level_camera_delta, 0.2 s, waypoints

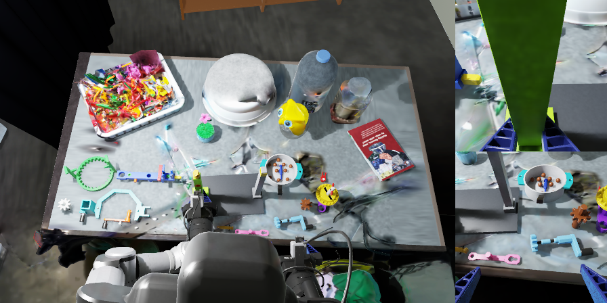R 215 1153 189, -8 59 80, 100 3 8, 103. L -78 1269 394, -5 40 92, 100 -1 6, 24. Camera 1326, 2 91 40, 100 -2 0

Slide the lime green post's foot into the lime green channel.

R500500500500500500499 L500500501500500501490
